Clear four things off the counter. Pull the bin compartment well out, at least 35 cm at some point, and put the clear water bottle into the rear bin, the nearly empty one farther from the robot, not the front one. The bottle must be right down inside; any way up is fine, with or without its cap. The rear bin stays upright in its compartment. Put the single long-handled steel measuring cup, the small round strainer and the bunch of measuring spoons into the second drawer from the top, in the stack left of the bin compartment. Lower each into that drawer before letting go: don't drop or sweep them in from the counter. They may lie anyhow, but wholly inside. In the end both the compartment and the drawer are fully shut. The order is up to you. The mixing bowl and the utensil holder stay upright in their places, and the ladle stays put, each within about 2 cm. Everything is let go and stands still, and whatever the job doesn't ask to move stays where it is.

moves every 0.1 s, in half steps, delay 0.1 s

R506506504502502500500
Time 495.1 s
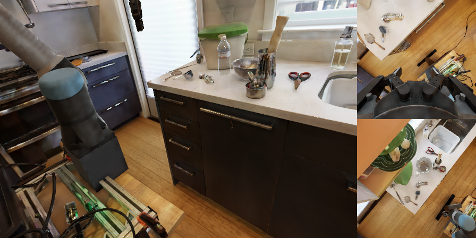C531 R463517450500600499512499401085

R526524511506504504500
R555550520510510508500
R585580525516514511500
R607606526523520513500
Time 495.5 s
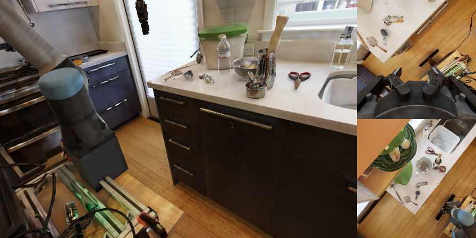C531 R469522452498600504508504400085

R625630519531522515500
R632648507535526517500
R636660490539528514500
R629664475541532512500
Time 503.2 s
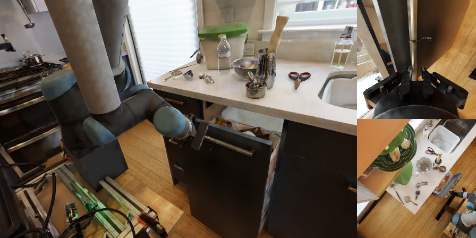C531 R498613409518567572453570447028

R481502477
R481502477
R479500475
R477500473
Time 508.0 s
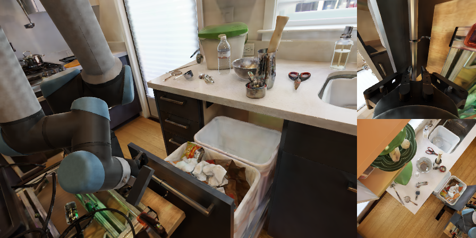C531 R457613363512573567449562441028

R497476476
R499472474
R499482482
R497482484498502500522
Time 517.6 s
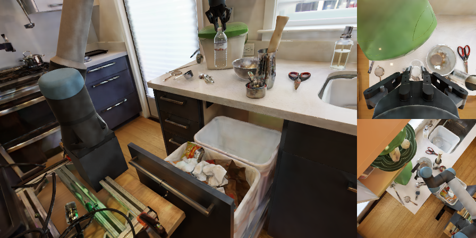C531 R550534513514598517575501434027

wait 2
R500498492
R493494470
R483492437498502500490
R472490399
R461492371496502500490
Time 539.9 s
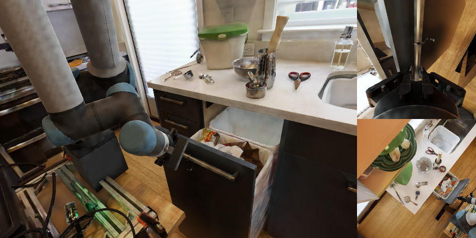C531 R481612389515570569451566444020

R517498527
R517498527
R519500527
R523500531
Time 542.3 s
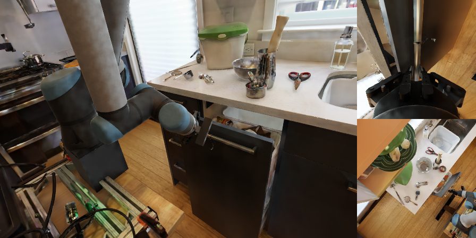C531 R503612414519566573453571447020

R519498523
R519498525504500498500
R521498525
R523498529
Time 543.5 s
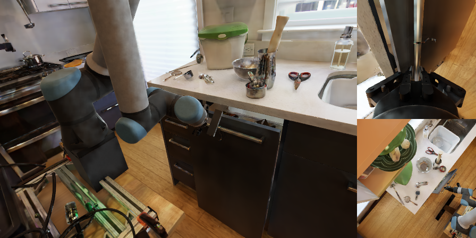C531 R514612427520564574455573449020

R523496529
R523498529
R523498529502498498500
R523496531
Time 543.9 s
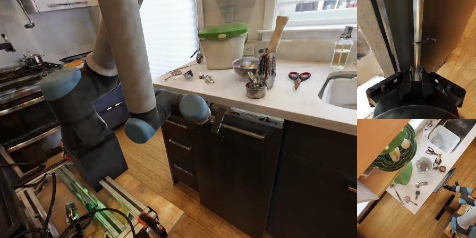C531 R518612431520563575455574450020

R519496525
R519496523502500498500
R517496523
R519496525
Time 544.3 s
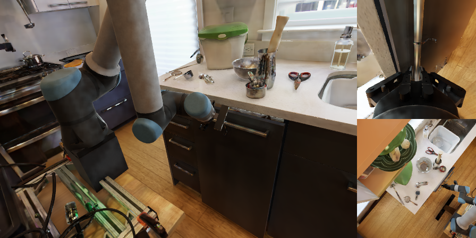C531 R521612435520563575456574450020

R517496523502500496500
R515496521
R513496519
R513498517
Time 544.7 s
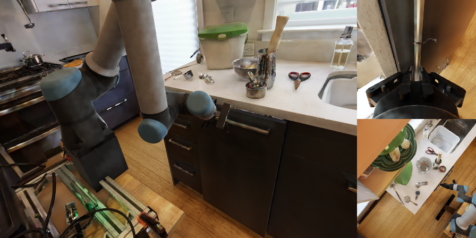C531 R524612438521562575456575450020

R511496518
R511496516504498498500
R509496514
R509496514
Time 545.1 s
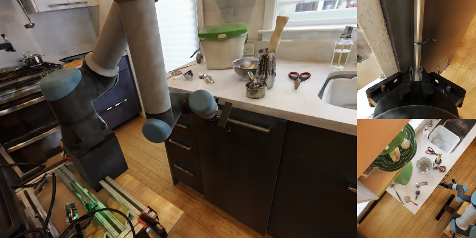C531 R526612440521562576457575451020

R507496514
R507496514
R506496512
R506496512
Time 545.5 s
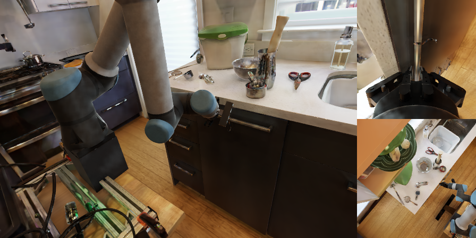C531 R527612441521561576457576451020

R504496512
R504496512
R504496510
R504496510
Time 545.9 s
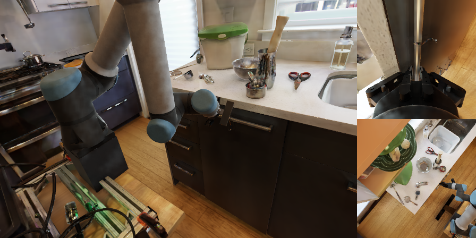C531 R528612442521561576457576451020

R504496510
R504496510
R504496510
R504496510
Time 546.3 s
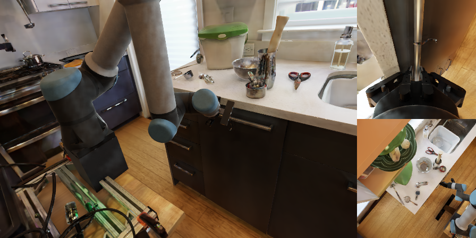C531 R528612442521561576457576451020

R504496510
R504496510
R504496512
R504496510
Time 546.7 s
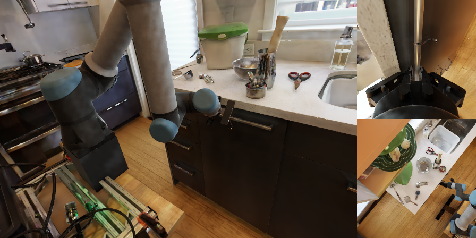C531 R529612443521561576457576451020

R502496508
R500496506
R500496506
R500496506
R500498506
R500496506
R500496506
R500496504
R500496504
R500498504
R500498504
R500496504
R498496504
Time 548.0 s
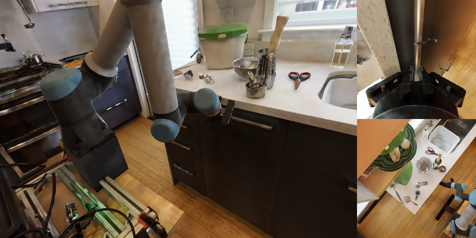C531 R530612444521561576457576451020

R498498504
R500498504
R502498506
R502498506
R500498504
R500496504
R500496504
R496498500
R494500496
R492498492
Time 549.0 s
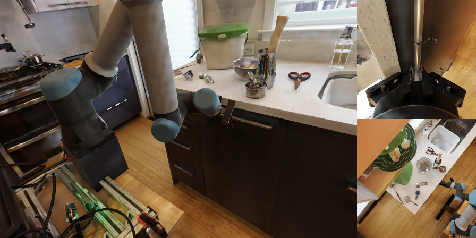C531 R529612444521561576457576451020

R494494490
R493488482
R493482476
R493482472
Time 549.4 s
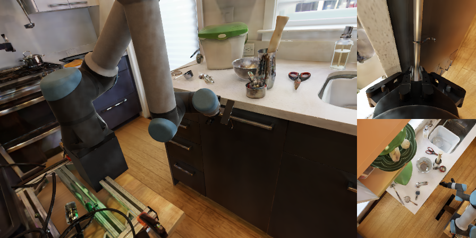C531 R528610442521561577458576451020

R489480474500502500506
R485482477500502500506
R481480477500500500505
R485486483
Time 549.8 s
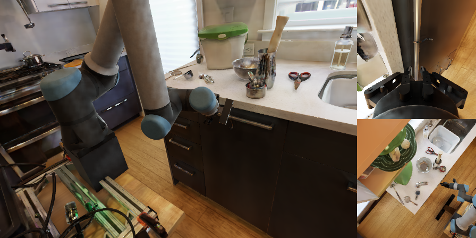C531 R526607438522560577458577452026

R494492488
R498498494
R500500496
R498500496
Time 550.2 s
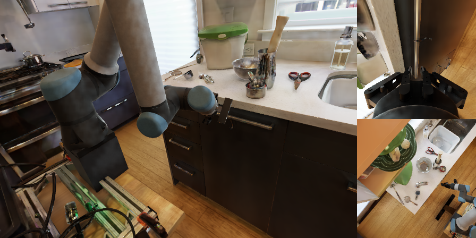C531 R525605437521560577458577452026

hold
hold
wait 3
R490508502496502502500
R462524512488502508500
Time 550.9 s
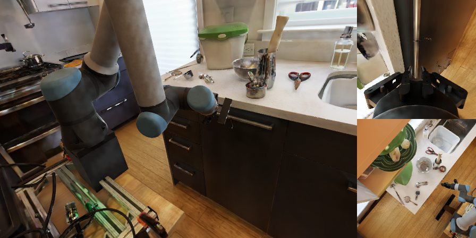C531 R525605436521561577458576451026

R423546519475504517500
R387560523463506524500
R369564515455512526500
R362554504453516522500
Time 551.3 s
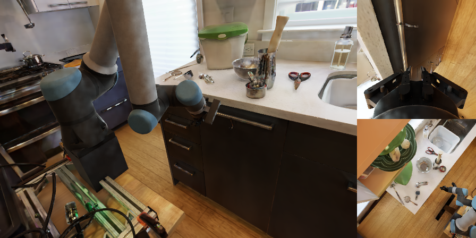C531 R511613439517575564449562441026

R369538489453520518500
R385520479456520512500
R411506476466518507500
R443500482478512503500
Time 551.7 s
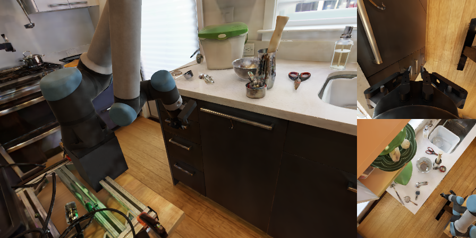C531 R489619436515591538436538434026

R474500495490506500500
R490502502
R496504504
R496502502
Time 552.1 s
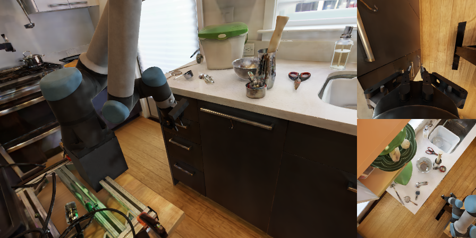C531 R484619435516594531433534434026

R496502502
R496502502
hold
hold
hold
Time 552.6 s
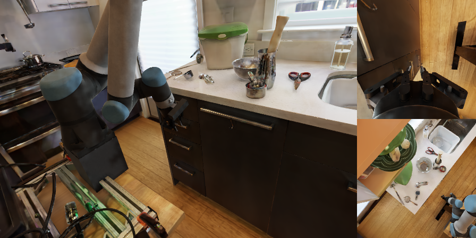C531 R484619435516594531433533434026

hold
R500504502
R500512506496500502500
R498524512488500504500
R499536520482502505500
R499546528476504503500
R502554538472506501500
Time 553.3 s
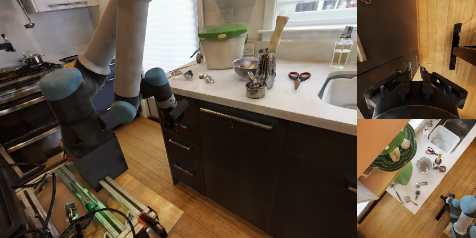C531 R484624438514596524432527432026

R502556548468506495500
R500556560468506489500
R499554572467508481500
R496548586471508475500
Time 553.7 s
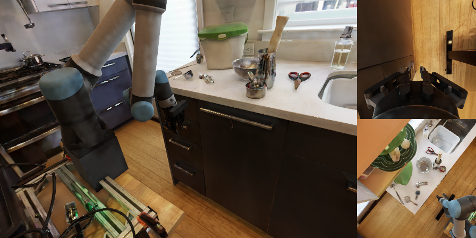C531 R484634447518598504430516430026

R488542599475510467500
R478534609482508461500
R467526615488508456500
R453518618496506454500
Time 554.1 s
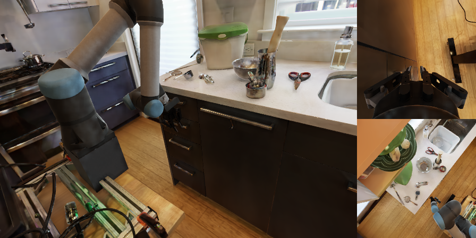C531 R481641465538592488430521432026

R441512617504504454500
R432506611510502456500
R428502601514500461500
R429498587517500465500
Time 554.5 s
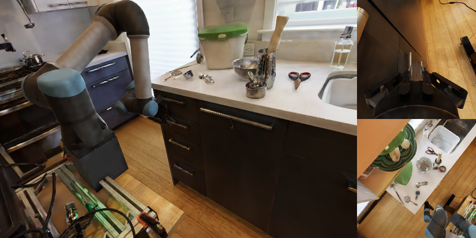C531 R470643486562577489437542434026

R435496569515500471500
R448496550513500479500
R467498531508500488500
R487500513504500494500
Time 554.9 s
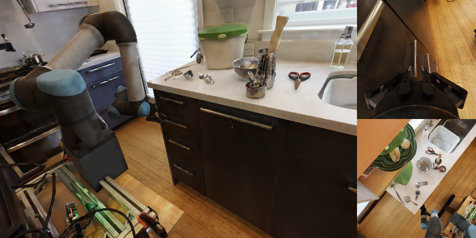C531 R459642498574567496446557439026

R496500502
hold
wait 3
R510508500
R520516499
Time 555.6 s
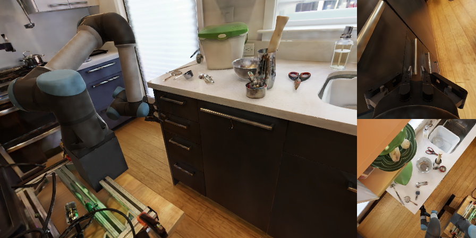C531 R458642499576565497447559439026

R528520499
R528520499
R526520501
R526522499
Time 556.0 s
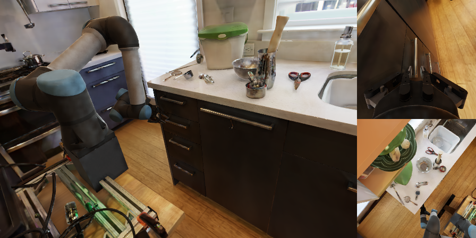C531 R462646498576565497447559439026

R526522497
R520518497
R516512499
R512510500
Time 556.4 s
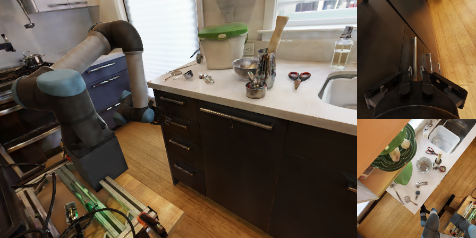C531 R466649498576565497447559439026

R512510498
R510508498
R506504498
R502502496
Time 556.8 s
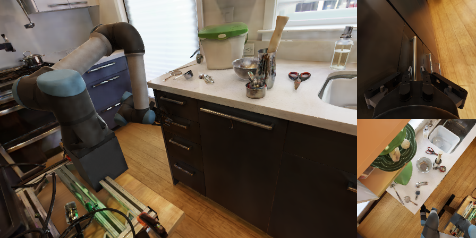C531 R467651498576565497447559439026

R498500494
R496500492
R494500488
R491500486
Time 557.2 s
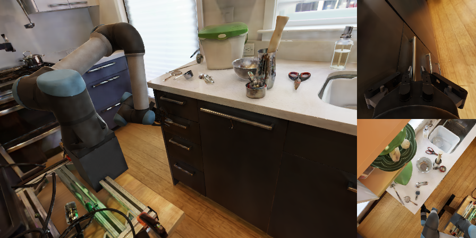C531 R467651497576565497447559439026

R487500483
R483500481498502498500
R479502477
R479502475
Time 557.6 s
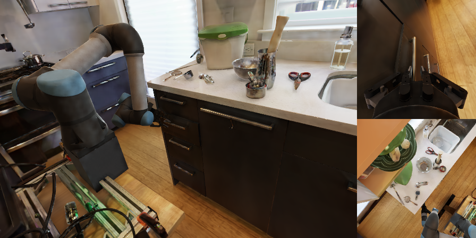C531 R464651494576565496447559439026

R477502473498502500500
R477502471
R477502471496502498500
R477502471
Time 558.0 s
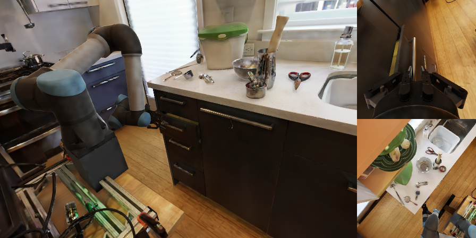C531 R461651490577564495446559440026

R477502473
R483502481
R483502481498502498500
R481502479
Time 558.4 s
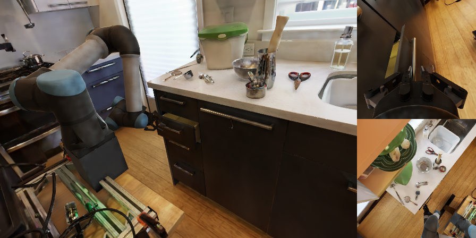C531 R457651486577563494447559439026

R477502471
R477502471498502500500
R477502471
R477502473496502498500
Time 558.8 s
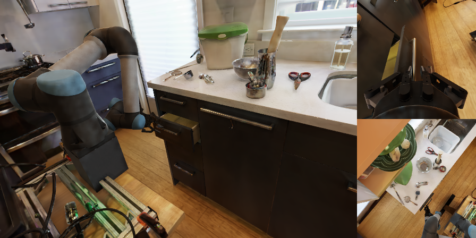C531 R454651482578562492447559440026

R477502473
R483502481
R483502479
R481502479498502498500
